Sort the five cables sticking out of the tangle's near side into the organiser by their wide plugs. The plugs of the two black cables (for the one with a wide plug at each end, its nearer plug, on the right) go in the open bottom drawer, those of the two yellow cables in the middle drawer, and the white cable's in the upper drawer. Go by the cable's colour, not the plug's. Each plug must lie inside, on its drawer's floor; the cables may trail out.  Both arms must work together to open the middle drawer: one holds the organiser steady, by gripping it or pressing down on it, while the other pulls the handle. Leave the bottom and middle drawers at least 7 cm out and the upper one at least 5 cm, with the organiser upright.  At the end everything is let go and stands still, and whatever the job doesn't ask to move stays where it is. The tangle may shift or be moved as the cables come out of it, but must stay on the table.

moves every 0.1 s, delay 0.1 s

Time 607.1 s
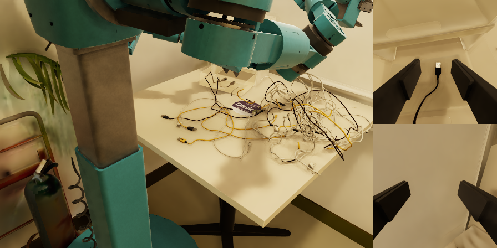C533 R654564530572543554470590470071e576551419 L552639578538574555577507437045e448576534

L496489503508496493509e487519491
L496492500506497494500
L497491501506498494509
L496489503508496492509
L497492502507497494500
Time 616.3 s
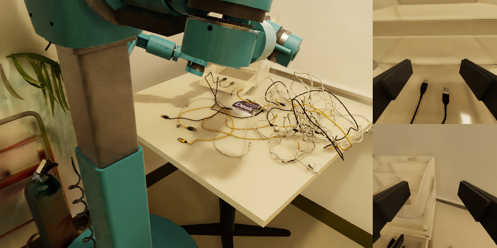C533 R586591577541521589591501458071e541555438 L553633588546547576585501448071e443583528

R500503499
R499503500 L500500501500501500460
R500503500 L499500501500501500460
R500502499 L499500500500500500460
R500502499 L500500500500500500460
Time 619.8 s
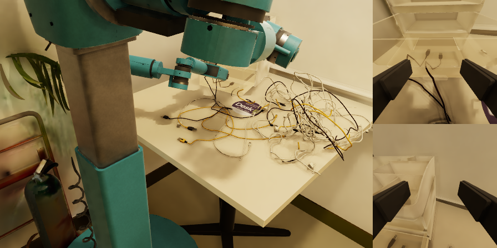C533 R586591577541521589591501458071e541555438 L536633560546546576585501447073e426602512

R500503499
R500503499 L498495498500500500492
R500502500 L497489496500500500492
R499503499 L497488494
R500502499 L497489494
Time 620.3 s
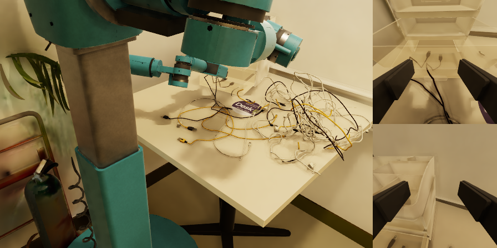C533 R586591577541521589591501458071e541555438 L535630559546546576585501447066e426602512

R500503499 L498494497
R500503500 L499492499500500500483
R500503500 L499488499500500500483
L500490499500500500493
R500502499e498505499 L501490500500500500482
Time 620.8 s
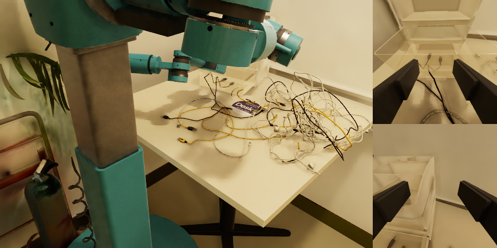C533 R586591577541521589591502458071e541554438 L534625557546546576585501447050e425602511

R500503499e498505499 L500487500500500500483
R500503499 L500490500500500500493
R499502499 L501496499
R500503499
R500503499
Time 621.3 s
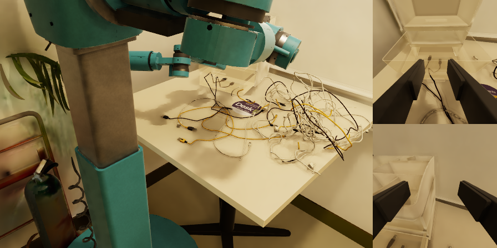C533 R586591577541521589591501458071e540556437 L534621557546546576585501447033e426602511

R500502500
R499503500
R500502499
R500503499
R500503499
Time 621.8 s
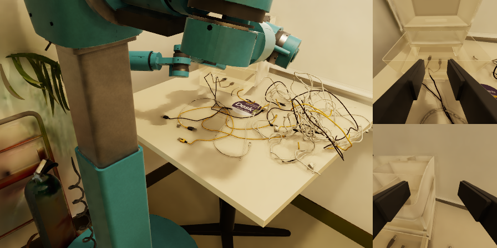C533 R586591577541521589591501458071e540556438 L534621557546546576585501447033e426602511

R500502500
R500503499
R500502499
R500503499
R499503500
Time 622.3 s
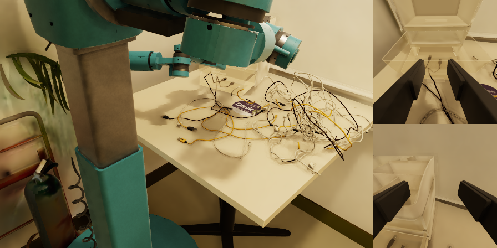C533 R586591577541521589591501458071e540556437 L534621557546546576585501447033e426602511

R499503500
R500502499
R500502499
R500499499501501498500e499501500
R500489499507502495500e496504499
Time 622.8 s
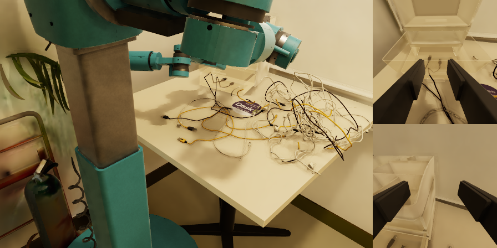C533 R586591577542520589591501457071e540556437 L534621557546546576585501447033e426602511

R498479498512504493500e493508498
R497473495514505492500e490509498
R494475493514504493500e492509497
R495485494509502496500e495507498
R497495498503500498500e498503498
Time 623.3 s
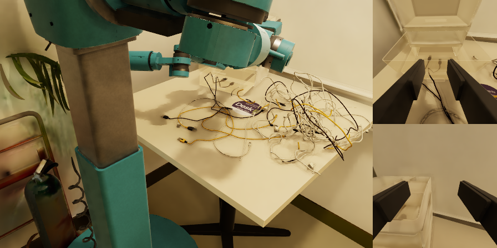C533 R585580574549496587587499451071e537560437 L534621557546546576585501447033e426602511

hold
hold
hold
hold
R523500491500503499500e507504496
R579498468500510496500e529506488
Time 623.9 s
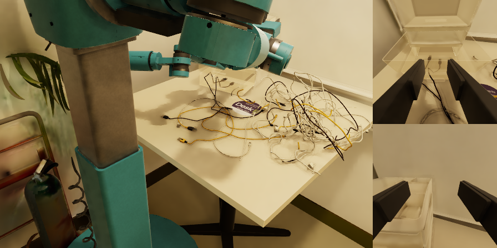C533 R586580573549494587587499451071e538561435 L534621557546546576585501447033e426602511

R634494439500518493500e552506478
R655489418500521492500e560506471
R588493449500512495500e534504482
R570493453501510496500e528502483
R567491453500509496500e527501483
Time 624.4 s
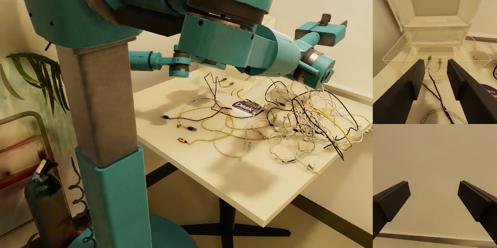C533 R643576545570487571570492429071e558563426 L534621557546546576585501447033e426602511

R534496474499505497500e514502490
R507499494
hold
hold
hold
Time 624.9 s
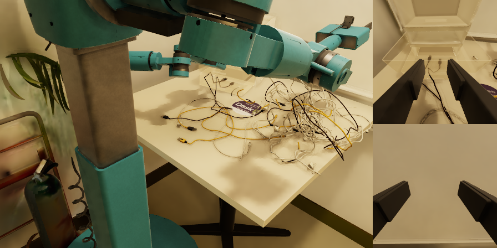C533 R656575536574485566565490425071e564563423 L534621557546546576585501447033e426602511

hold
L499502499500501501500e499501501
L498505494499502503500e499501500
L497510488497504506500e500501497
L496513482497506510500e500501496
L495517475496508513500e501500495
L494519467495511515500e501501494
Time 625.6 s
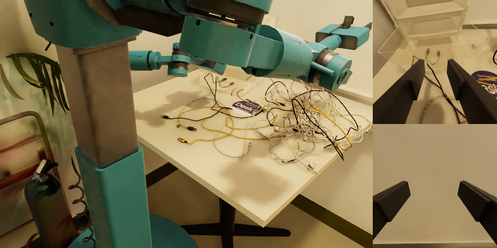C533 R656575536574485566565489425071e564563423 L532626551545555570580510441033e426602510

L492521461494513516500e500501493
L490522456493516517500e500501492
L488521451493519518500e500501492
L485520445493522519500e501501492
L483517442493524518500e501501491
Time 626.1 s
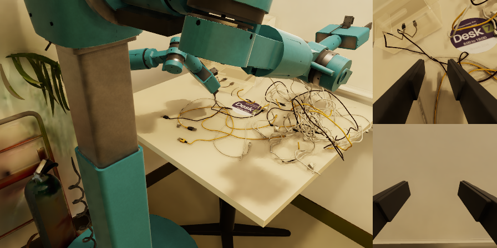C533 R656575536574485566565489425071e564563423 L527638527540578548551525417033e427603506

L481514440492526517500e501501491
L479511439492528516500e501501491
L477507440493529514500e501501491
L475504443493530513500e501501491
L475501447493529511500e501500491
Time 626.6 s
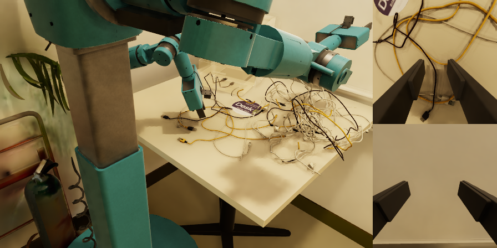C533 R656575536574485566565489425071e564563423 L515645494529594516492520402033e427603502

L475498452493527509500e501500492
L476496458494525507500e501500494
L479496465495522505500e501500494
L483496473496518504500e500500495
L487497480497512503500e501499499
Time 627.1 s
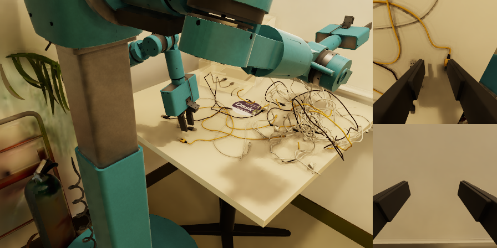C533 R656575536574485566565489425071e564563423 L502644470517598494444505417033e427603497

L492498489498506502500e502499504
L497499496e502498509
Le502498510
Le502499510
Le502499510
Le502499510
L500506501
L500512501
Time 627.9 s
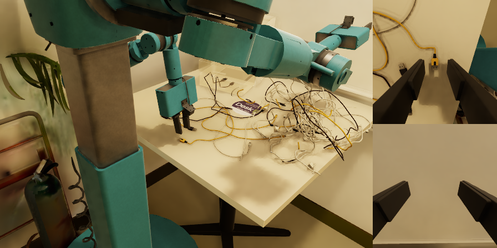C533 R656575536574485566565489425071e564563423 L499643466514599490437501422033e426604494

L499514501500499500500
L499514501500498500500e489505487
L499514502e489505484
L499514500499498500500
L499510501
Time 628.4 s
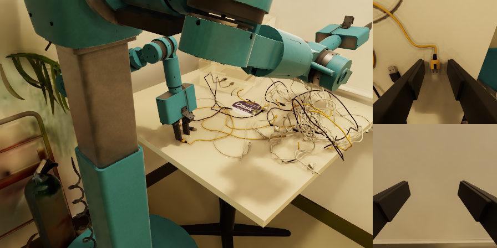C533 R656575536574485566565489425071e564563423 L499651467514599490439501421033e422606491

L499506500
L500505500e497501491
L499505500e497501489
L499504499
L500502500500500500467
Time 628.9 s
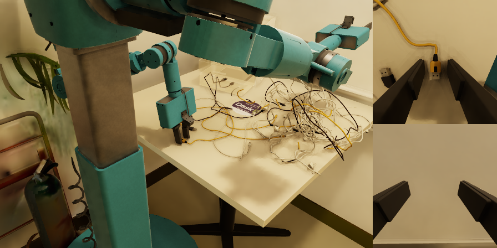C533 R656575536574485566565489425071e564563423 L499654467514599490439501420033e420607489

L500501500501500500467
L500500500500500500480
L500500500500500500486
L500500501500500500486
L500500500500500500486
L500495500
L500488500
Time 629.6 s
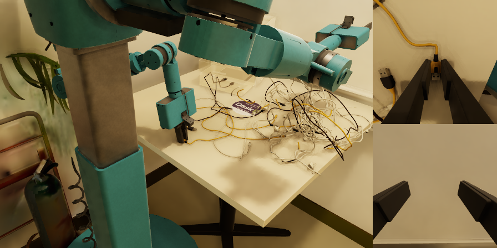C533 R656575536574485566565489425071e564563423 L499654467514599491439501421015e420607489

L501486500
L501486500
L500490500
L500490500
L500488500e505497494
